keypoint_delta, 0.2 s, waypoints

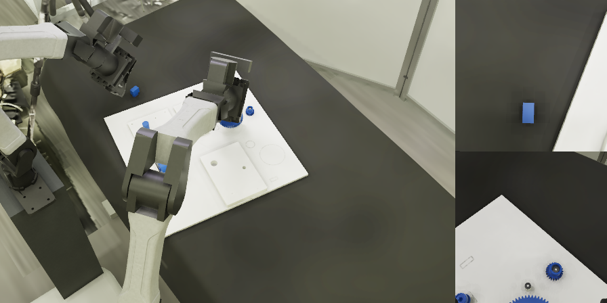R 8 1020 851, 24 65 72, 95 0 -32, 29. L -278 1031 929, 32 86 39, 76 1 -65, 28. Camera 1098, 0 81 58, 100 0 0

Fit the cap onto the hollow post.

R500497501529498492473498511 L501508505500498505507498499
